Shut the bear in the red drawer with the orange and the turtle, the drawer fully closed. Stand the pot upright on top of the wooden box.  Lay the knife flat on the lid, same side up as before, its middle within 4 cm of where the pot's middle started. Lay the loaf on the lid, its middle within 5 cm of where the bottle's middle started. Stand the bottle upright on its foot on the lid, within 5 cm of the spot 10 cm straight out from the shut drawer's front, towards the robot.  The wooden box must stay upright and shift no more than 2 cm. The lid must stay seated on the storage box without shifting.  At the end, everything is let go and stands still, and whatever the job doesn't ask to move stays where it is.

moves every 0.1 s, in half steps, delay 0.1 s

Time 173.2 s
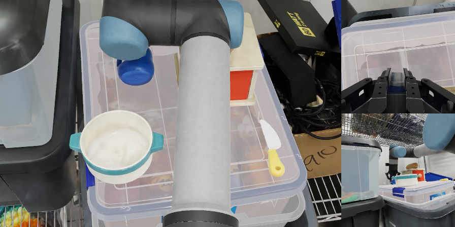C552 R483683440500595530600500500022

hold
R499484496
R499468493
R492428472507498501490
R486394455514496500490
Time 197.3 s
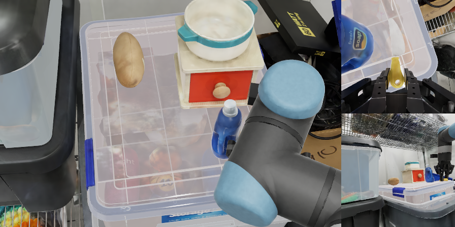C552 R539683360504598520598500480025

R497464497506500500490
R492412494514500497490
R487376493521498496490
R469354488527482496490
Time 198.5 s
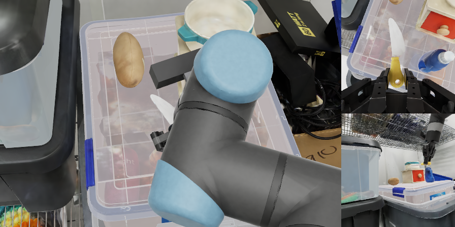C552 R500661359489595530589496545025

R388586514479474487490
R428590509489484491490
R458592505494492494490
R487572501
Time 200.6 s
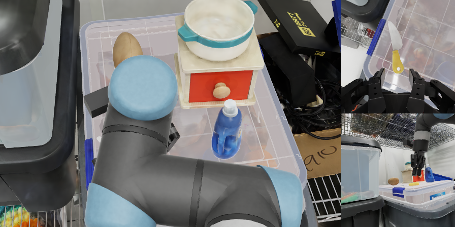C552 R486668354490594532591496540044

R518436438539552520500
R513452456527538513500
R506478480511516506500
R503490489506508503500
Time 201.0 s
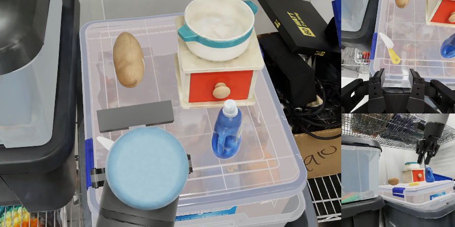C552 R489659345492586551599500516044

hold
hold
hold
hold
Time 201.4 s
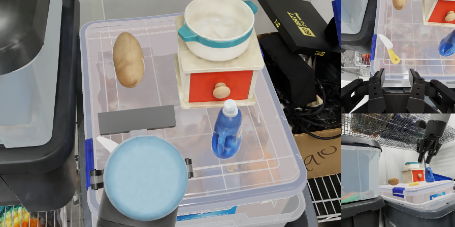C552 R489659345492585553599500514044

hold
hold
hold
hold
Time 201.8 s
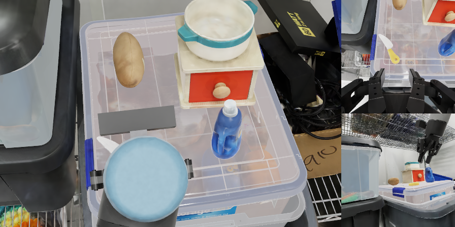C552 R489659344492585553599500514044

hold
hold
hold
hold
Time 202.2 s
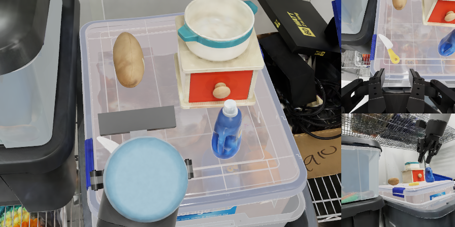C552 R489659344492585553599500514044

hold
hold
hold
hold
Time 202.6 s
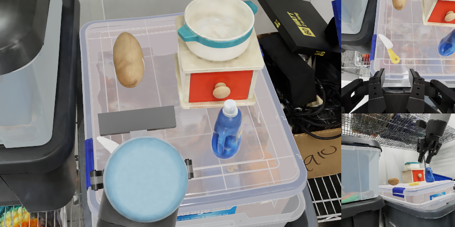C552 R489659344492585553599500514044

done
